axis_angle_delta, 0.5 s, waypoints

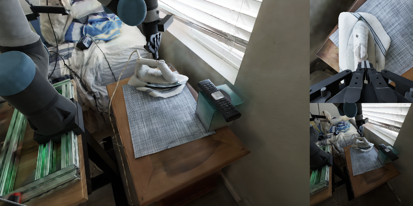R 456 133 187, 0 0 -100, -76 -65 0, 1. Camera 248 -468 559, 18 65 -74, 91 -39 -13

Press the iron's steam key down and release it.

position: 0.5 -0.6 -0.3; rotation: -0.24 0.96 0.16 0.1; gripper: 0.0
